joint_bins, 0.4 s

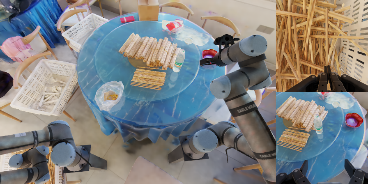R joints -72 -53 -113 -77 83 17, 370 -450 417, 47 2 -88, -2 -100 -3, 88. L joints 24 -139 -151 20 90 99, 5 709 -188, 0 0 -100, 25 -97 0, 5. Camera -139 -17 1063, 50 -3 -87, -9 -100 -2

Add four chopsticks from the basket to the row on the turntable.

128 128 128 128 128 128 255 111 228 130 25 128 111 1
